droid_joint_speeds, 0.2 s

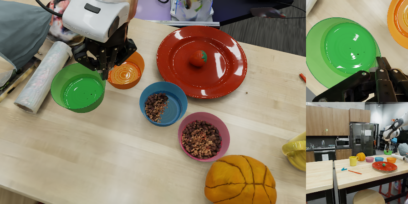R joints -9 -4 -17 -126 -13 133 -43, 499 -278 126, 11 -23 -97, -42 87 -26, 2. Camera 779 -169 540, -45 0 -89, 0 100 0

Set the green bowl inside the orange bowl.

[0.01, -0.16, 0.01, -0.18, -0.07, 0.01, 0.07, 1.00]
